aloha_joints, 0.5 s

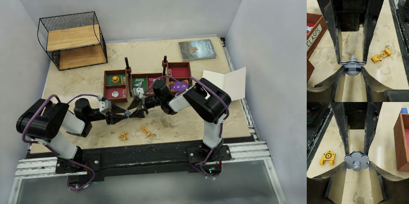R joints 40 107 40 47 -58 -16, 215 56 88, -16 97 -18, 99 16 -3, 42. L joints -17 96 10 72 64 12, 212 82 83, 14 -99 -10, -99 -14 3, 27. Camera -166 -35 902, 47 -3 -88, -8 -100 -1
[-0.290, 1.679, 0.179, 1.257, 1.124, 0.204, 0.31, 0.695, 1.860, 0.691, 0.823, -1.009, -0.283, 0.47]

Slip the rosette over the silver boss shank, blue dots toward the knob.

[-0.290, 1.679, 0.179, 1.255, 1.124, 0.204, 0.00, 0.695, 1.870, 0.696, 0.840, -1.010, -0.281, 0.60]
